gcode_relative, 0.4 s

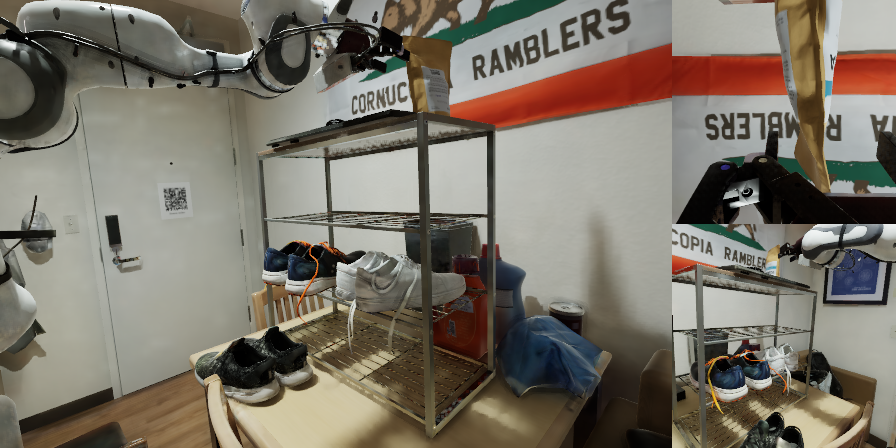R 759 -183 787, 96 -19 -19, 19 98 0, 73. Camera 110 -657 514, 67 73 -12, 73 -68 -6

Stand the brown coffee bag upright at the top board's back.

G91 G1 X-9.6 Y-5.1 Z3.4 A0.8 B0.0 C-0.6 S73.1
